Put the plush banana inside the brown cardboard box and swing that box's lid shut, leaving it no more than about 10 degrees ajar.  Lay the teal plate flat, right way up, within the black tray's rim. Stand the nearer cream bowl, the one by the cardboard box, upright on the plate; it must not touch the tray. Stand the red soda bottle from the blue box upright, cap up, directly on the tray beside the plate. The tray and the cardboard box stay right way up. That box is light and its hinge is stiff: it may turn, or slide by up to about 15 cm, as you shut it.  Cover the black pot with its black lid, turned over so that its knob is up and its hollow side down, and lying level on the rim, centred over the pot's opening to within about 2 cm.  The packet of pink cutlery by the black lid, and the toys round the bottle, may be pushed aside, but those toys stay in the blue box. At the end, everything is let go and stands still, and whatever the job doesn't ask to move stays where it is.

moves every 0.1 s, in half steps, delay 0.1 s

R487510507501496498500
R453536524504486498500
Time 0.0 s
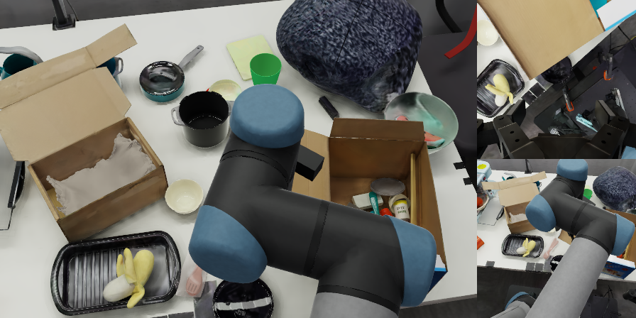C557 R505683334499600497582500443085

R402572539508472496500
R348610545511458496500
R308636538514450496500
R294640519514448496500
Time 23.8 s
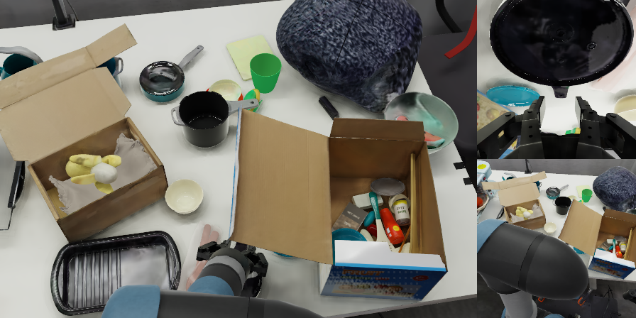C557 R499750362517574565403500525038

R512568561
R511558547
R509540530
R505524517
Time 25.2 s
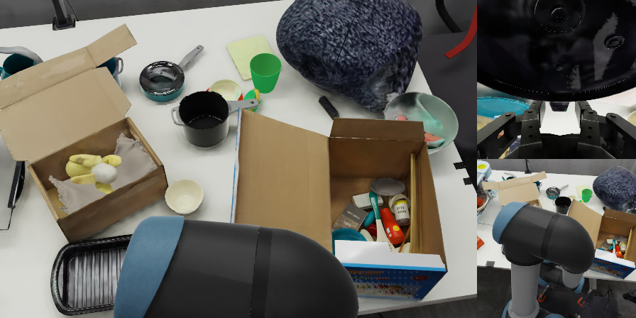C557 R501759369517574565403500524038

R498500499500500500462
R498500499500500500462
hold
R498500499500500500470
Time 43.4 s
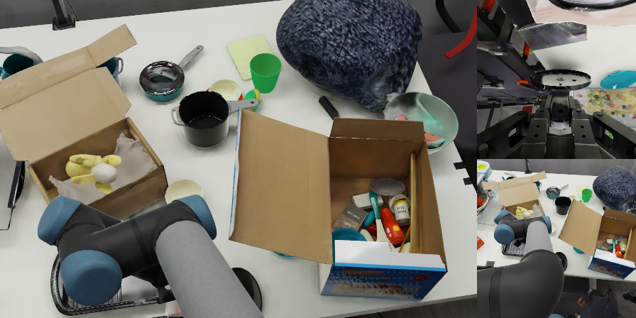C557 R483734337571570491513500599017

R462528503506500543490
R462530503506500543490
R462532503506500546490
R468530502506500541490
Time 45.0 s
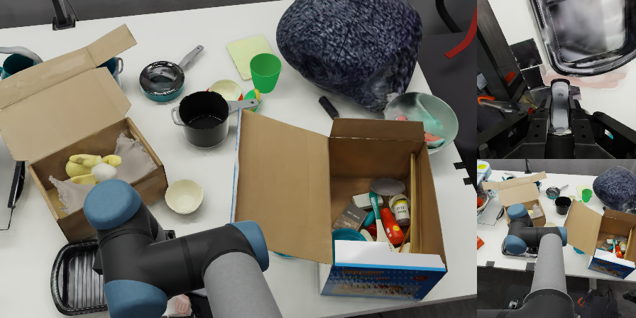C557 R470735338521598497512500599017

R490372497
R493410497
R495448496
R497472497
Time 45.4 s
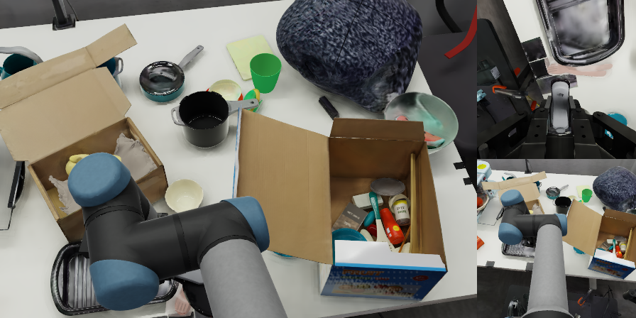C557 R468719338521598497513500599017

R498488499
hold
R500506500
R502508501
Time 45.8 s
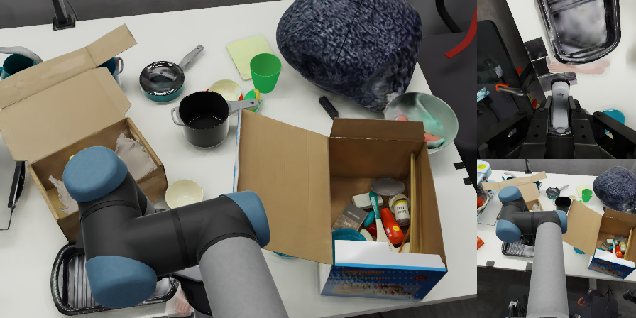C557 R468716338520598498513500599017

R502510501
R502510501
R500508500
R501508498
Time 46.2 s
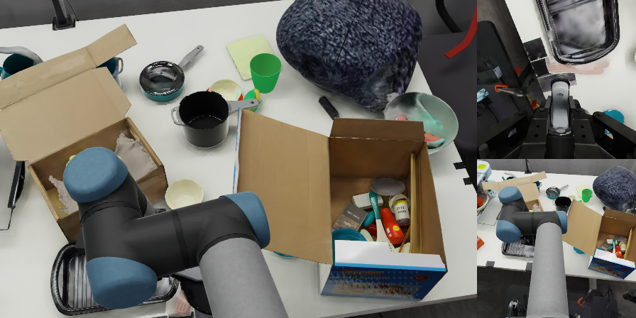C557 R468716338520598498513499599017

R501504498
hold
hold
hold
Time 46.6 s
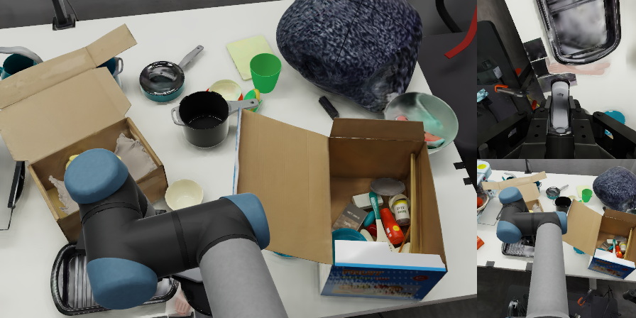C557 R468717338520598497513500599017

hold
R500498503
R497494513500508500490
R495486529502518501490
R494478549502530504490
R490470569502544504490
R490464589503556505490
R489458609503568505490
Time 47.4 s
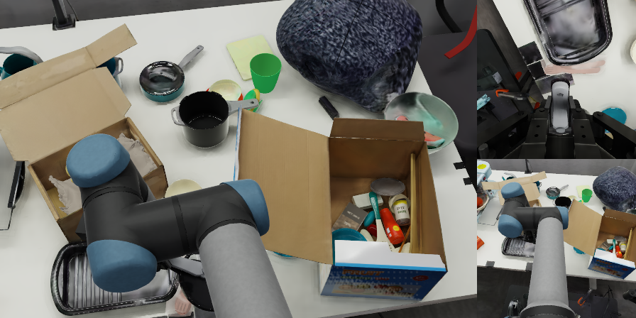C557 R467715344519598495526500596017

R489456625502580507490
R492454640502588507490
R495454653502596507490
R500456662501604506490
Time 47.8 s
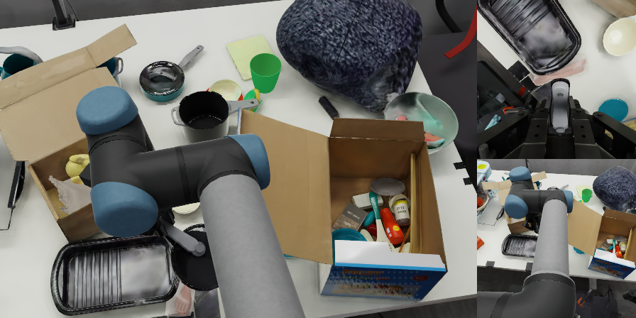C557 R466710358514599490557500582017

R507460670501608506490
R514464673499612504490
R520470676497614503490
R525476672496616502490
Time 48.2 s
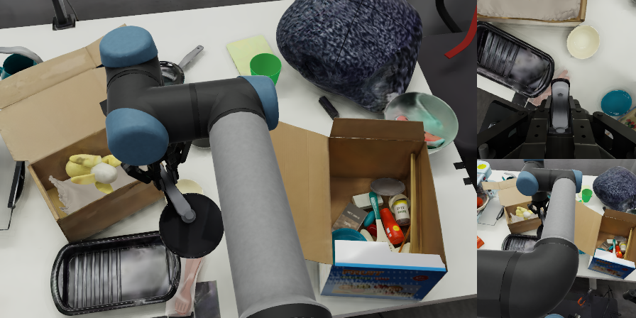C557 R467705379506599485587502549017

R531482669493614502490
R536488663492612501490
R539494655490608500490
R542498645490602500490
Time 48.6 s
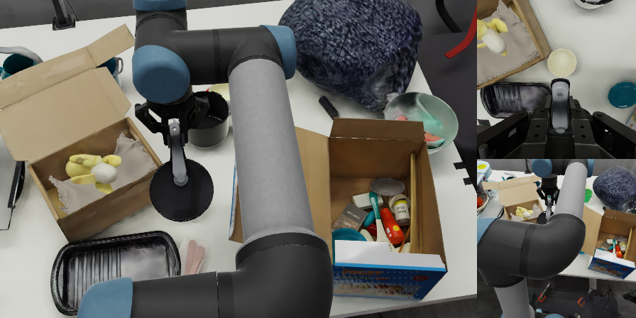C557 R471703398498598481600503504017

R543502632488594498490
R544504618488586498490
R541506602490576500490
R536508586490564500490
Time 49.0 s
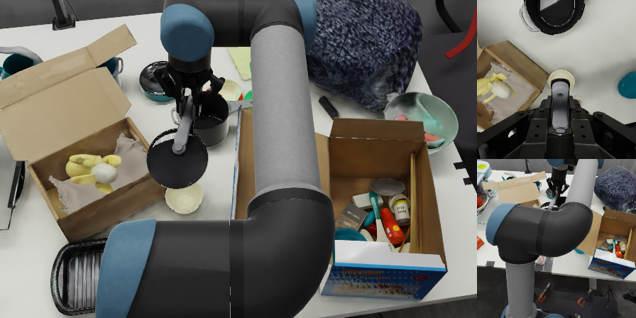C557 R476704414491597479594502466017

R530506568493552499490
R522504549496538499490
R513502531497524500490
R508500519498514499490
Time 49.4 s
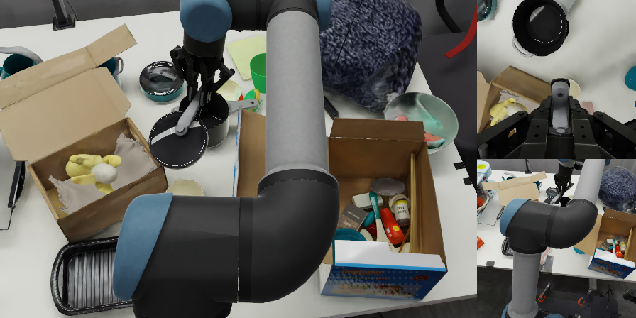C557 R480705421487597478585500448017

R502500510500508500490
R501500506
R499498504
R499498504
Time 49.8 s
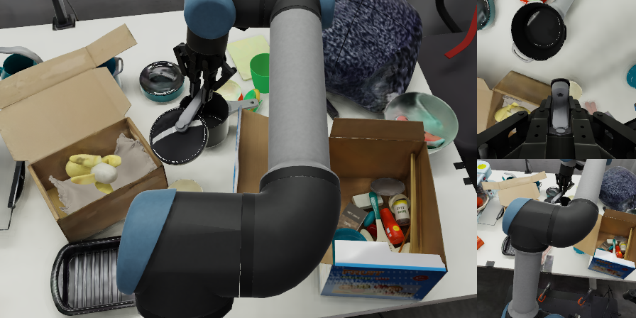C557 R480705422486597478584500445017

hold
hold
hold
hold
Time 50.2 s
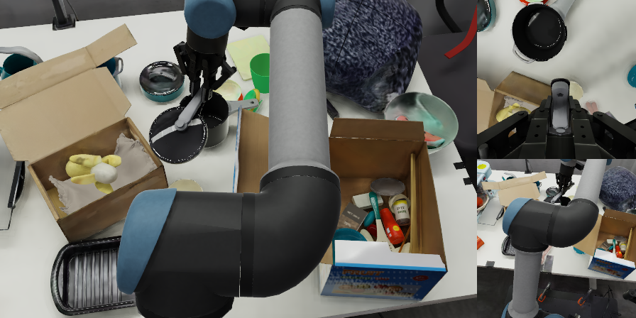C557 R480705423486597479583500445017

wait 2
R502506501499504502490
R510518510499518504490
R520536524498538509490
R533558539496562515490
R547576553492582522490
R559588563490600528490
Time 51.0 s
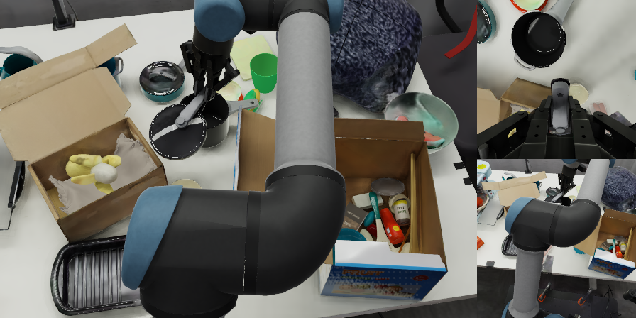C557 R483709426478596481572503431017

R570594569486610533490
R578594568483614537490
R581588563480612538490
R578578556480602538490
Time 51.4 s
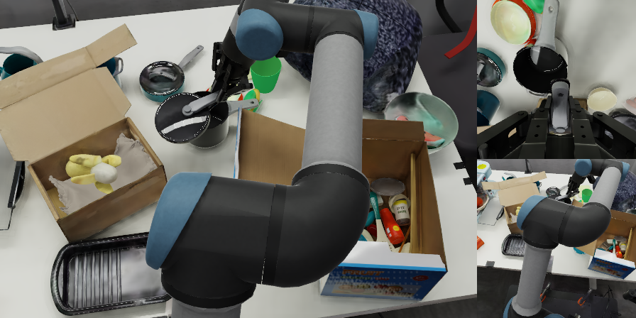C557 R491720435459591491534506406017

R570564544481586533490
R555548531484566526490
R536534519489542517490
R521522509491524511490
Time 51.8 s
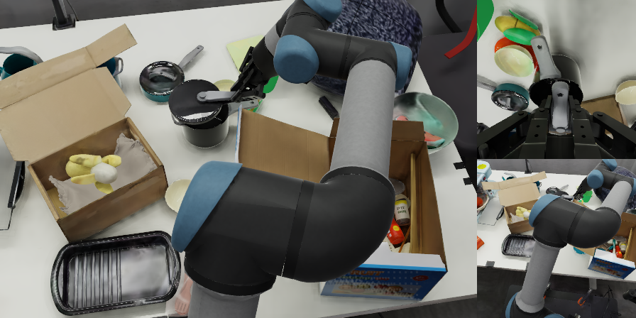C557 R499726440446584502500502400017

R510514503495512506490
R504510498497506503490
R501506496
R501506496
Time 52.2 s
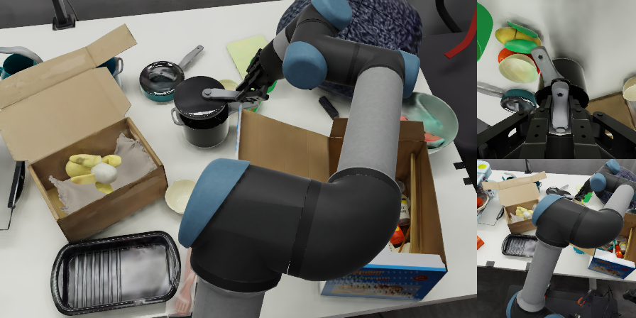C557 R500728441444583503495501400017

R500504497
hold
hold
hold
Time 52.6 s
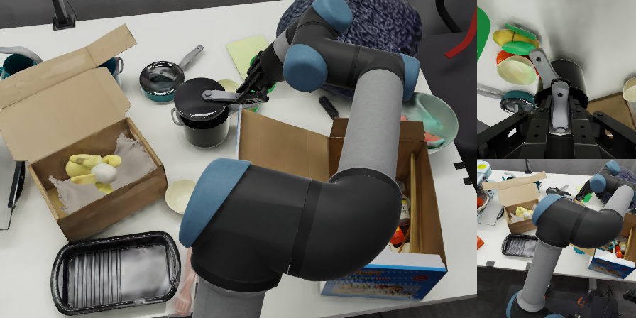C557 R500728441444583503494500400017

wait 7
R500512500
R500542500
R500558500
R498556499
R500546497
R500532497
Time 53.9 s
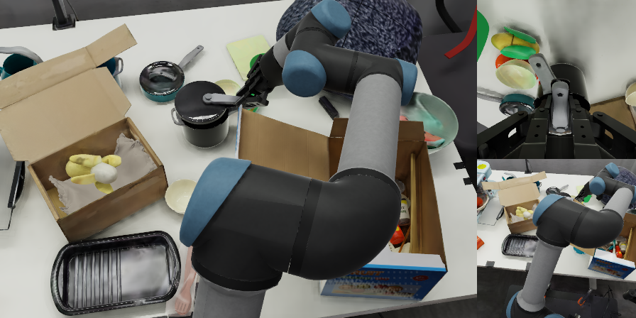C557 R500733441444583504494501400017

R500524497
R500520497
R500518497
R498514499
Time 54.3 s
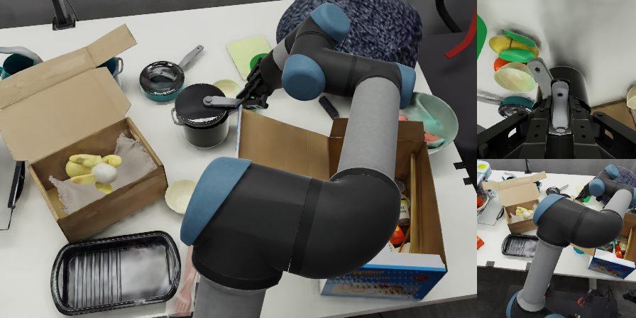C557 R500734441444583504494501400017

R498510499
R500506500
hold
hold
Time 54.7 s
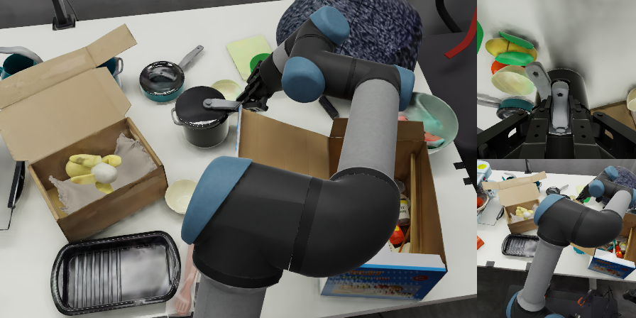C557 R500736441444583503494500400017

hold
hold
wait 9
R500498500500500500517
R500498500500500500517
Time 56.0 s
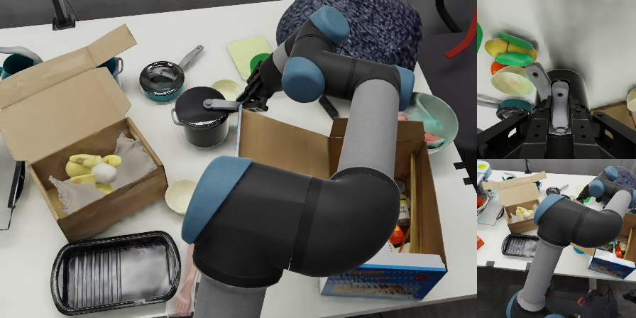C557 R500736441444583503494500400017

R500498500500500500517
R500498500500500500517
R500498500500500500516
hold
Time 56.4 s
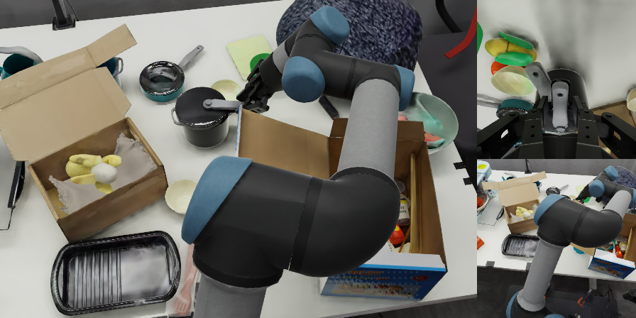C557 R500736441444583503494500400033

hold
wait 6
R496452502
R493404505
R489372507500500500486
